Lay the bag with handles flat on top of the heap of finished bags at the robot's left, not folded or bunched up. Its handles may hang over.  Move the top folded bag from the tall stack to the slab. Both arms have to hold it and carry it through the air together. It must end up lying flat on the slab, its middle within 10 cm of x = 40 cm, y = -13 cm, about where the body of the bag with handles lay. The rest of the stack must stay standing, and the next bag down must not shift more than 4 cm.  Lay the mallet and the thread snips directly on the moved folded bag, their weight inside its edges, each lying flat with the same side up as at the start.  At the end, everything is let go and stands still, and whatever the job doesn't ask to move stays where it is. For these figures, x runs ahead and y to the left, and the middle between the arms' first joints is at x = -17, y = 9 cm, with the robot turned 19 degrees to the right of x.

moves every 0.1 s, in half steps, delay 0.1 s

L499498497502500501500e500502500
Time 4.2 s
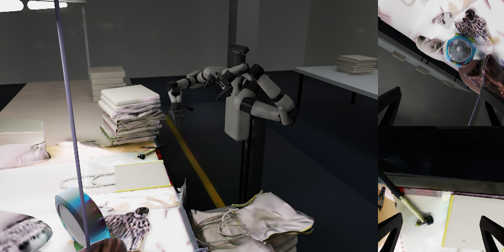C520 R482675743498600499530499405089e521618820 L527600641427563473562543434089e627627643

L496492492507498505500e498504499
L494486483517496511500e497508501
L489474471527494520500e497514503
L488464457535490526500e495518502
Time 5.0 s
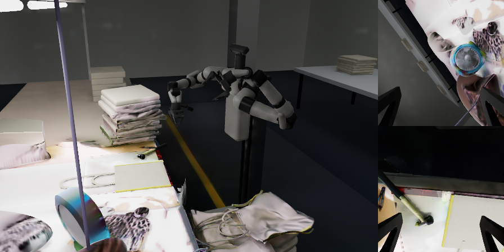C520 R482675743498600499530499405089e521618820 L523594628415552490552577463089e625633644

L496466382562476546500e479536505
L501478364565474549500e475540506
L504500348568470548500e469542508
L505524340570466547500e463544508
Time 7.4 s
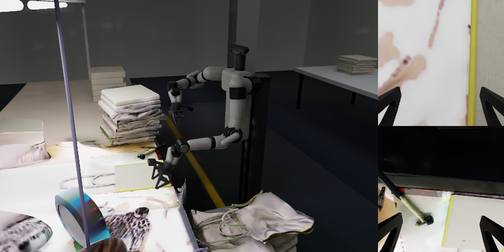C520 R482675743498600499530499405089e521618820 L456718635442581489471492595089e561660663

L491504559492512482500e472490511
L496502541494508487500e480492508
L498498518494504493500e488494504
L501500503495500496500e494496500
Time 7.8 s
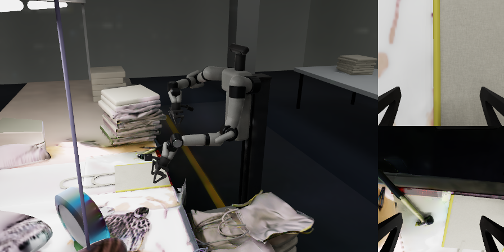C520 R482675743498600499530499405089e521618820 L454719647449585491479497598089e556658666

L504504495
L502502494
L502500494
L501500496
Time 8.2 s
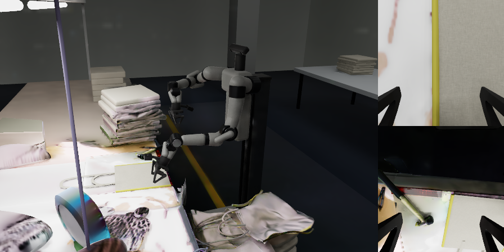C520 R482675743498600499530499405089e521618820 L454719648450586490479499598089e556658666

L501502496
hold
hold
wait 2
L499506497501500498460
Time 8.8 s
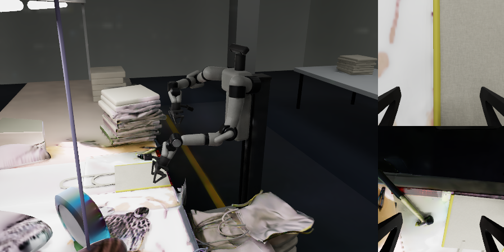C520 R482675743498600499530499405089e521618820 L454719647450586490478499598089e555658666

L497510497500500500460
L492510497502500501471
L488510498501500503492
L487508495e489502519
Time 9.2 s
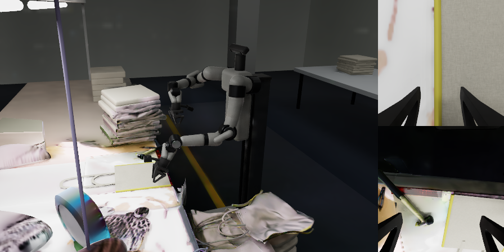C520 R482675743498600499530499405089e521618820 L454722647452587490478499598045e554657666

L487508495e488504521
L490512498
L497520501
L494514493500498500500
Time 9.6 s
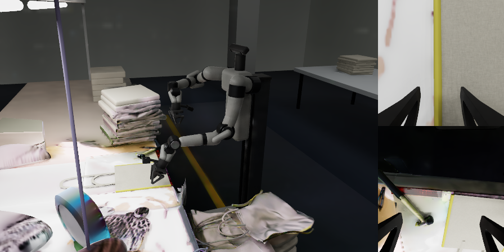C520 R482675743498600499530499405089e521618820 L453724647451587490478499598045e552657668

L488508491
L487502495
L491504497
L495506496
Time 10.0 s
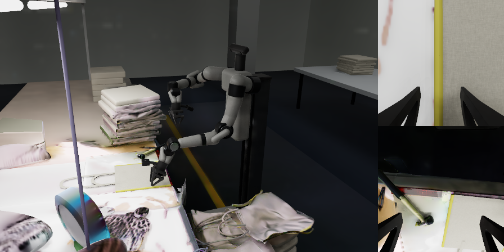C520 R482675743498600499530499405089e521618820 L452726646452587489478500597045e550656669

L497508497e497504514
L495508496e497504514
L497510503
L502518507
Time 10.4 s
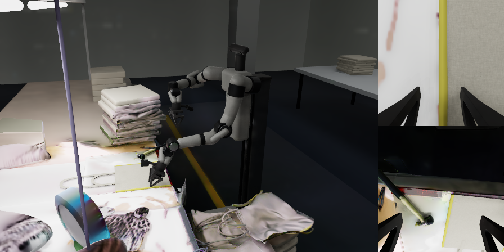C520 R482675743498600499530499405089e521618820 L450726644451586488477501597045e549655670

L502516501
L501512498
L499510497
L500512500
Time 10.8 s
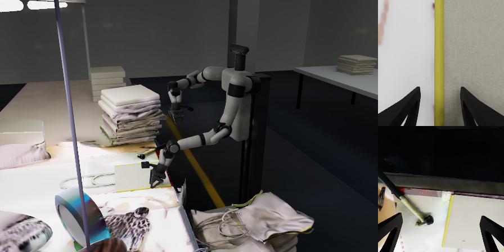C520 R482675743498600499530499405089e521618820 L451730646452587489478500597045e548655671

L498512499
L500500500500500500500
L500500500
hold
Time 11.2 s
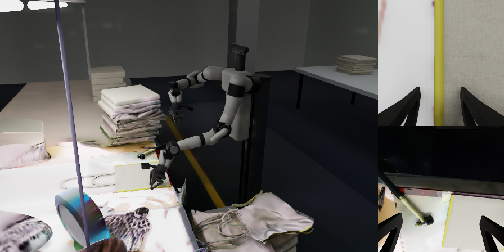C520 R482675743498600499530499405089e521618820 L451731646452587489478500597045e548655671

hold
L500502500500500500460
L500502500500500500460
L503504497500500500470
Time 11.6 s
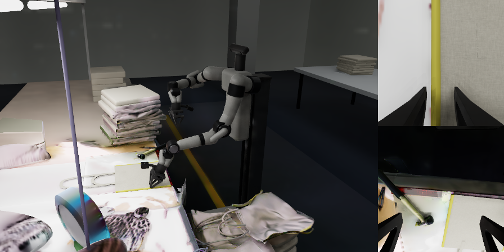C520 R482675743498600499530499405089e521618820 L450730646451587489478500597031e547655671

L503504497500500500490
L501502496500500500492
L501500496500500500492
L503502497500500500492
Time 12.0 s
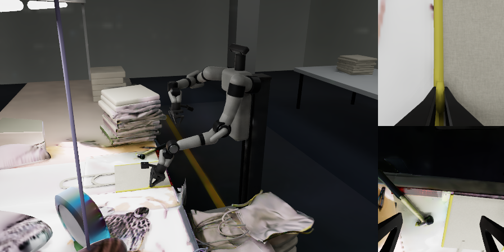C520 R482675743498600499530499405089e521618820 L450730646451586488478501598009e548655671

L512462490
L521418484
L536424473501498504492
L551456465502498505492
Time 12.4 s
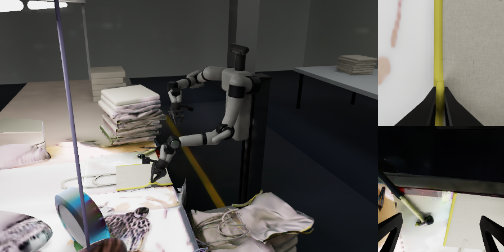C520 R482675743498600499530499405089e521618820 L452720644450586490478499598009e553658669

L566482465
L566480465504498501492
L553468471504498506492
L550470469502498505492
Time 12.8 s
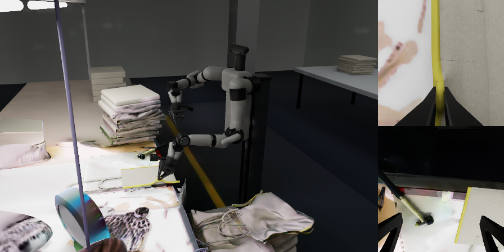C520 R482675743498600499530499405089e521618820 L464714637448585491477496597009e565662665

L534484483
L528486489503500503492
L522480491504500506492
L525482484
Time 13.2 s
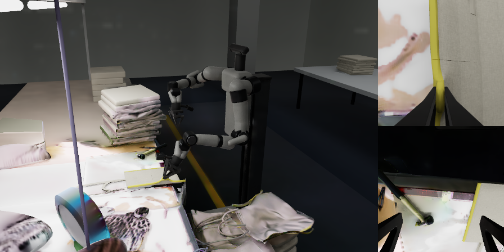C520 R482675743498600499530499405089e521618820 L471710633446584492476494597009e572664663

L521486490
L515486495
L511486493501500503492
L510488495
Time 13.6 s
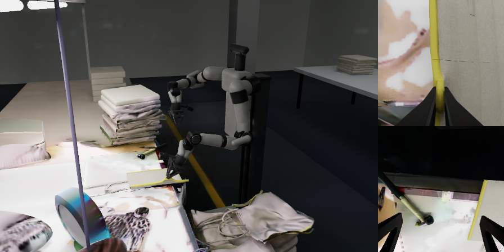C520 R482675743498600499530499405089e521618820 L475708630445583492476493597009e576664661

L510488495
L510488495501500503492
L510488495
L505492498
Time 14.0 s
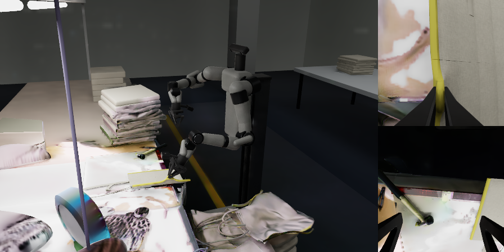C520 R482675743498600499530499405089e521618820 L477707629445583493476492597009e578664661

L499494502
L497494503
L497492503
L497494503
L497494503
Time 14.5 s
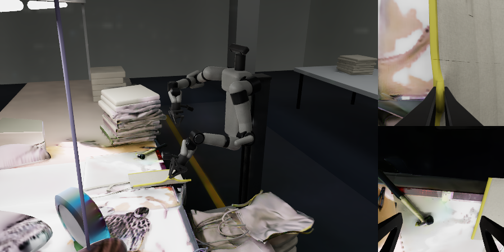C520 R482675743498600499530499405089e521618820 L478707629445583493476492597009e579664661

L499496502
hold
hold
hold
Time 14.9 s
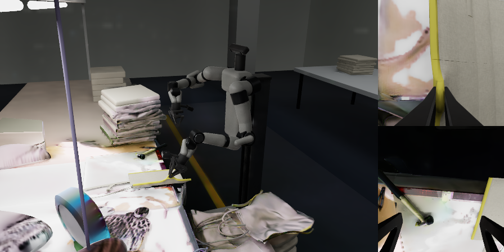C520 R482675743498600499530499405089e521618820 L478706629444583493476492597009e579664661

hold
L514498492502498501492
L527494484503498503492
L547492470504496501492
L562494465504496501492
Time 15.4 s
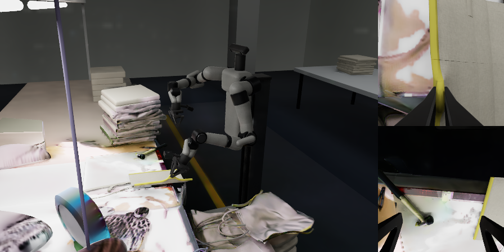C520 R482675743498600499530499405089e521618820 L480705627443582494475490596009e581665661

L559494466504496501492
L560496471504496501492
L560492469504496501492
L566492465504496501492
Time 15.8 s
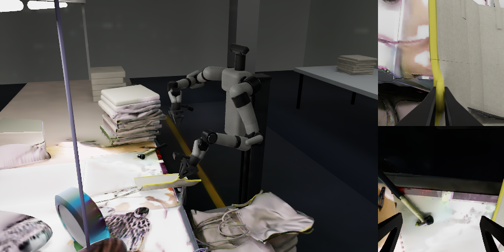C520 R482675743498600499530499405089e521618820 L492702619441580494472486595009e591665660

L544498480e537490486
L544498480503498499492e537488486
L551494470504496501492
L569494457504494501492
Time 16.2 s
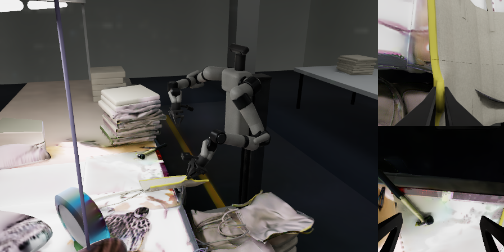C520 R482675743498600499530499405089e521618820 L502700614440580496470482594009e599663658

L542498479
L539496480502498501492
L548490473504498501492
L566490458504494501492
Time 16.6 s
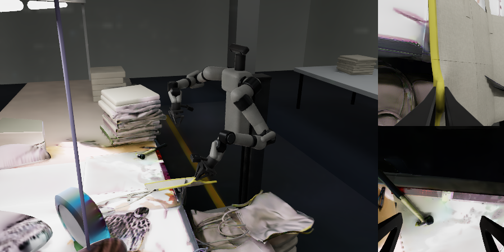C520 R482675743498600499530499405089e521618820 L512698609438579497468478592009e606662658

L547498470
L553506471501494498492e536484496
L562506470503492499492e540482500
L576508455503490499492
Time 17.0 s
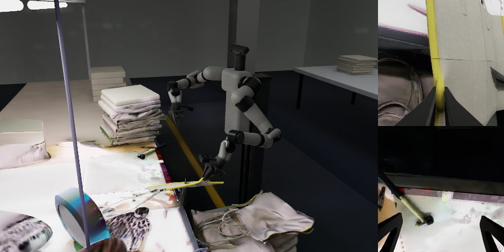C520 R482675743498600499530499405089e521618820 L522696603437577497466476591009e612660658

L545510476503494499492
L545518482503490499492
L558522481503486499492
L575530476503482499492
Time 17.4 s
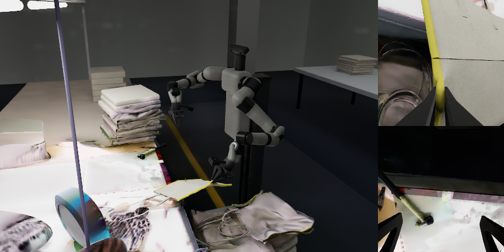C520 R482675743498600499530499405089e521618820 L532697598437578494461475589009e618658659

L548526486503488499492
L550528486502486501492
L560530481500482500492
L578542478503478499492
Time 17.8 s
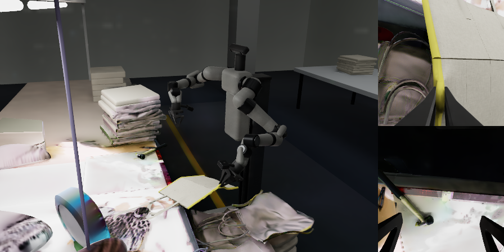C520 R482675743498600499530499405089e521618820 L540699595437577490455474586009e621659664

L555534484503484499492
L556530482501484498492
L560530481498482499492
L578538478501478498492
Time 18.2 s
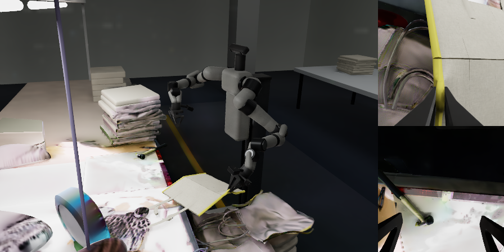C520 R482675743498600499530499405089e521618820 L551705592438577483446473580009e624660670

L560534488501484496492
L557530485501484498492e490514526
L561530480500482500492e487516529
L572536477500478500492
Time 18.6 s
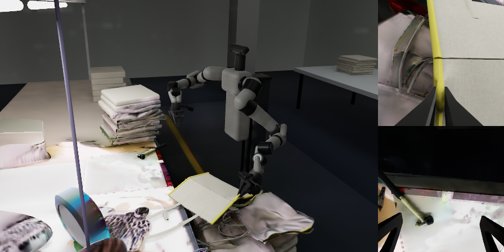C520 R482675743498600499530499405089e521618820 L563711589441578477437473573009e625661676

L546524485500486500492
L547524487501486498492
L561532484501484498492
L578542484501480498492
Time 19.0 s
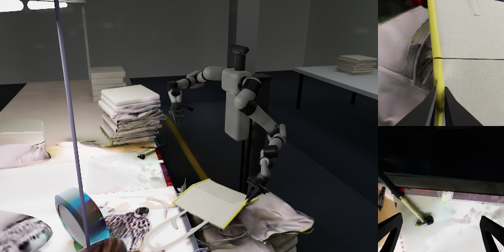C520 R482675743498600499530499405089e521618820 L572715586443577472430473566009e623662679

L557530491501486498492e482512519
L548532496501490498492e480514518
L549540494500488500492
L560548492500488500492
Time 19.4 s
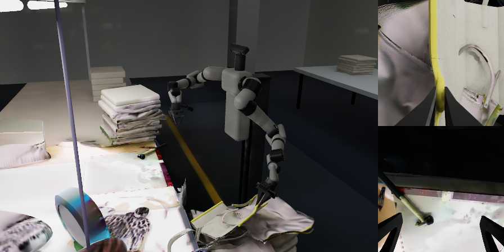C520 R482675743498600499530499405089e521618820 L584722584447578467424474560009e622664682

L542532496501492498492
L540534500501494498492
L547544500499494497492e485508505
L563558504501492496492e482510504
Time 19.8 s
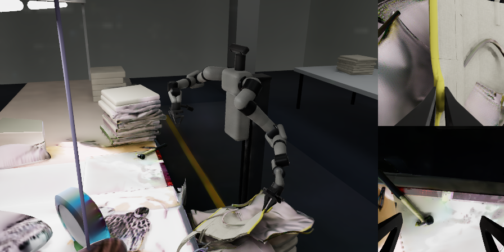C520 R482675743498600499530499405089e521618820 L593728583449578464421475556009e621664683

L540542506503492499492
L536536500501494498492
L544542497499494497492
L557556502501492496492
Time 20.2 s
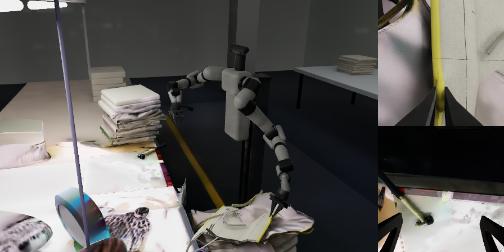C520 R482675743498600499530499405089e521618820 L600736584451579462419475553009e619665684

L538538501
L528532500501498496492e483506489
L526530499e480506486
L532532501500496500492
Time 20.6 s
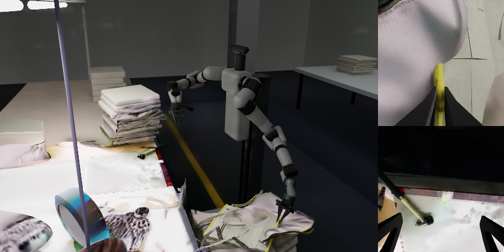C520 R482675743498600499530499405089e521618820 L610744584454580461416477550009e618665681

L531528503501494498492
L528526504501496496492
L522518499
L518516502501498498492
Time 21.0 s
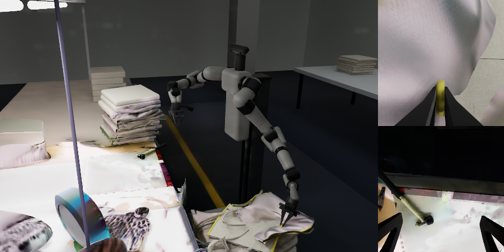C520 R482675743498600499530499405089e521618820 L615749584455580460415477547009e616666679

L515516501
L514518503501498498492
L514516503
L514516503
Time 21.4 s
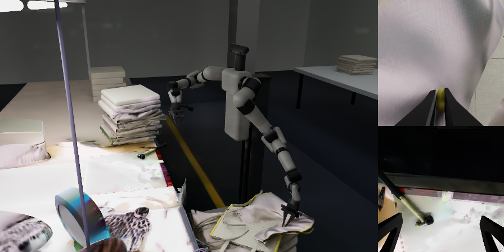C520 R482675743498600499530499405089e521618820 L617750584456580459415477547009e615665677

L514514503e488502493
L511510504e489502496
L509508503
L506508507
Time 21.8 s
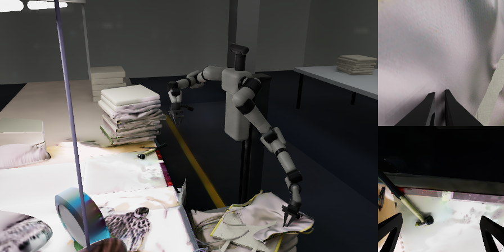C520 R482675743498600499530499405089e521618820 L618751583456580459415477547009e614666676

L508508507
L506508507
L507508505
L507506505
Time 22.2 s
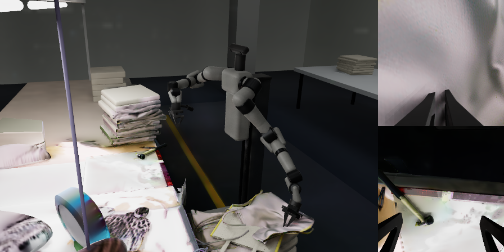C520 R482675743498600499530499405089e521618820 L618752583456580459415477547009e614666676

L505504504
L505504504
L505504504
L503502503
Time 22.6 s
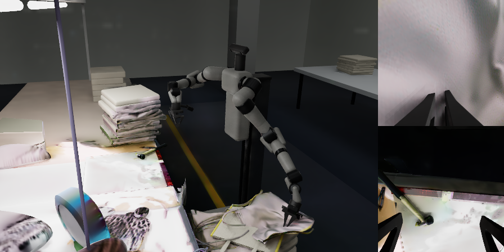C520 R482675743498600499530499405089e521618820 L618752583456580459415477547009e614666676

L503502503
hold
hold
hold
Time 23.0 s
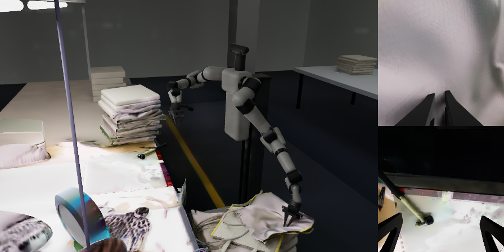C520 R482675743498600499530499405089e521618820 L618752583456580459415478547009e614666676

hold
hold
L499500502501498498528
L500500500500498500528
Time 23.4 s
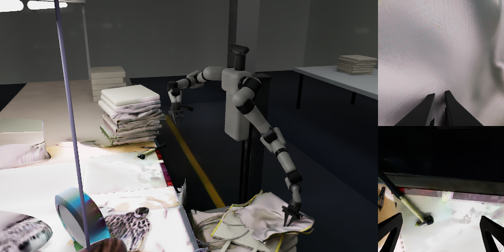C520 R482675743498600499530499405089e521618820 L618752584457580459414478547012e614666676

L496498499499500502522
L490490488497502503505
L489492490
L491494490
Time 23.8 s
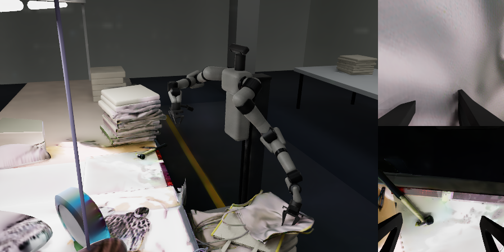C520 R482675743498600499530499405089e521618820 L620754585458581459414478545036e614666677

L494494493
L481460499500500500514
L470428506500500500514
L464406512498502499521
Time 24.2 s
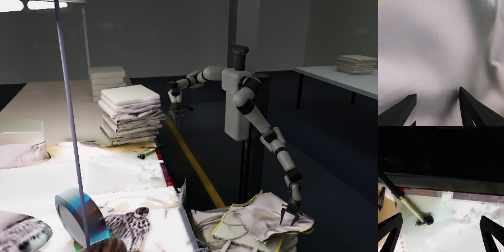C520 R482675743498600499530499405089e521618820 L618750584458581459414478545042e614666678

L474414531503500499515
L477414534503498497522
L471410526503498499515
L466406522502500501522e490502528
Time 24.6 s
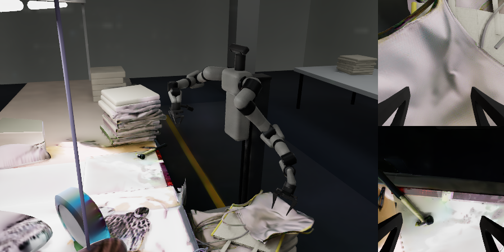C520 R482675743498600499530499405089e521618820 L609727586457580458414479546072e616666689

L466406524502500501515e490502522
L482448515501498498508
L489486507
L504508508
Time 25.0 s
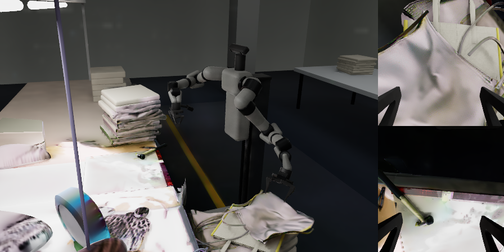C520 R482675743498600499530499405089e521618820 L604711589458580458414479547089e616667693

L502508505
L502506505
L502506505
L501506504
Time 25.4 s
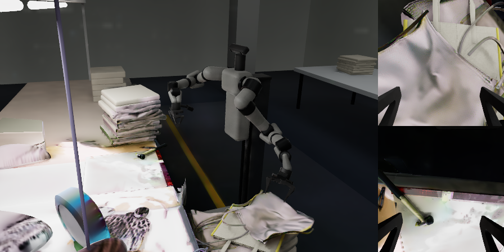C520 R482675743498600499530499405089e521618820 L604711589458580458414479547089e616667693

L501504503
L501504503
L501504503
hold
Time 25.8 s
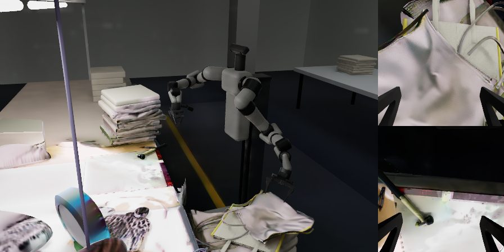C520 R482675743498600499530499405089e521618820 L604712589457580458414479547089e616667693

hold
hold
hold
hold
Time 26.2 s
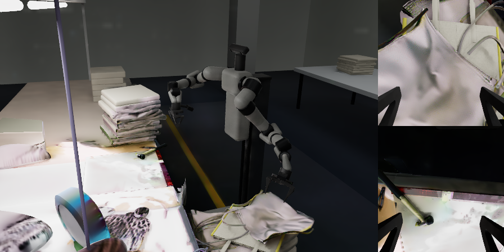C520 R482675743498600499530499405089e521618820 L604712589457580458414479547089e616667693

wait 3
R499500497e500502500
R494500493494502500500e503510499
R487498489485506499500e508520501
R482496480476508496500e513532498
R480498478470512493500e518542498
R473494481466516494500e524550498
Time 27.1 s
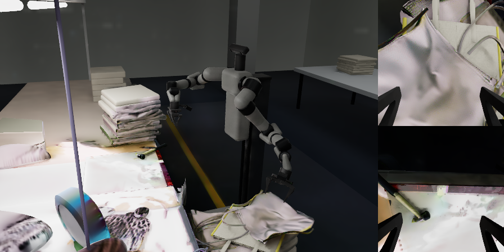C520 R478674741498599488526489404089e523622820 L604712589457580458414479547089e616667693

R471490487460518494500e531554496
R468488495456522492500e540560495
R466484507453524494500e547562494
R464478523452528497500e556562493
